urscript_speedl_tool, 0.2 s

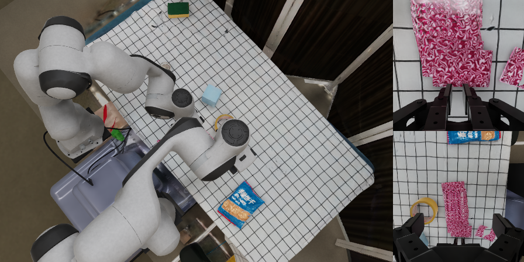R 96 1028 175, 0 100 3, -77 2 -64, 85. L -49 1299 350, -1 100 0, -78 0 -63, 15. Camera 1345, 0 97 23, 100 0 0

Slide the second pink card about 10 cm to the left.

speedl(in_tool([0.000, 0.000, 0.000, 0.00, 0.00, 0.00]), a=5) # right
rq_move(0) # right
speedl(in_tool([-0.001, -0.022, 0.014, 0.00, 0.00, 0.00]), a=5) # left
rq_move(210) # left
